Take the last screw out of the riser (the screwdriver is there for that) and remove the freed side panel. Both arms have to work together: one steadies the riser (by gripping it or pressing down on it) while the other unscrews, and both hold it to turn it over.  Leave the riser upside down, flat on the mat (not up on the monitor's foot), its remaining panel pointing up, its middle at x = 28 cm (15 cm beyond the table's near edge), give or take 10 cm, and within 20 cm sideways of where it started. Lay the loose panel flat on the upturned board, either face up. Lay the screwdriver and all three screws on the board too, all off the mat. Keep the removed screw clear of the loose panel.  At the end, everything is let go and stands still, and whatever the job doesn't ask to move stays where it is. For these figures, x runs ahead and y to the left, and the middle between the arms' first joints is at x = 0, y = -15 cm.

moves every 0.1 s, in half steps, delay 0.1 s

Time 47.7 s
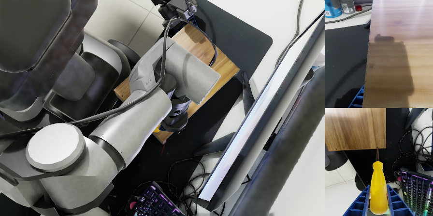C579 R497738286485597483568498426027e467647255 L528800361562545436428501431013e436723411

R506502501
R506502501
R504502500
R506500498
R505500497
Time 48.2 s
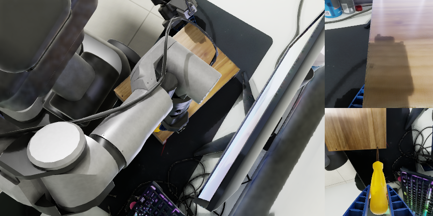C579 R498738286484597483568498426027e468647255 L528800361562545436428501431013e436723411

R505500497
R505500497
R504500495
R502500496
R502500496
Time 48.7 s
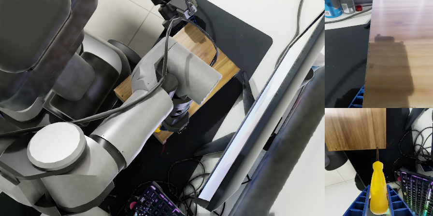C579 R498738286484597484568499426027e468647255 L528800361562545436428501431013e436723411

R501500494
R500500496
hold
R501498497
R499498498
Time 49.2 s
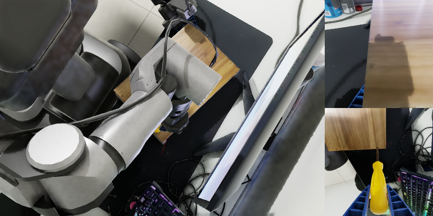C579 R497738285485597484568498426027e467647254 L528800361562545436428501431013e436723411

hold
R497498499
R498498501
R501500502
R501502502
R502502503
R502502503
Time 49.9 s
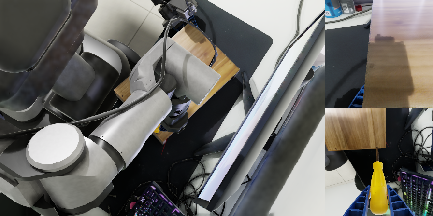C579 R497738285485597483568498426027e467647255 L528800361562545436428501431013e436723411

hold
R502500503
hold
R504500502
hold
R503500501
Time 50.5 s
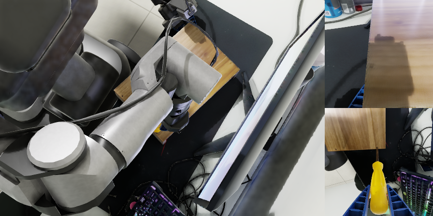C579 R498738286485597483568498426027e468647255 L528800361562545436428501431013e436723411

hold
R502500499
R501500497
hold
R498500497
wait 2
R496500498
R496500498
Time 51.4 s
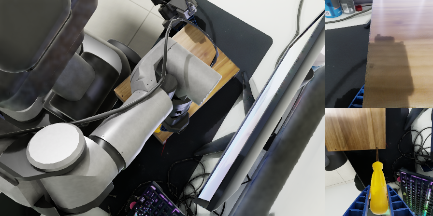C579 R498738285485598484568498426027e467647255 L528800361562545436428501431013e436723411

R496500500
R496498500
R496498500
R497498502
R497500502
R495500503
R498500504
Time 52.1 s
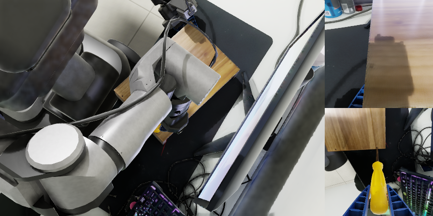C579 R497738285485597483567498426027e467647254 L528800361562545436428501431013e436723411

R498504504
R500504504
R500502504
R500502504
R502502503
